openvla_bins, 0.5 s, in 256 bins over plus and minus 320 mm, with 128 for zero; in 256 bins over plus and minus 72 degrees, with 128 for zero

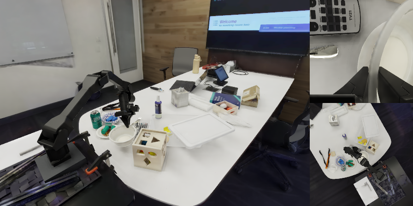R -162 137 932, 18 98 -10, -19 -6 -98, 6. Camera 638, -2 -90 -45

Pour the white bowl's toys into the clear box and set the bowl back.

127 133 127 125 128 128 17
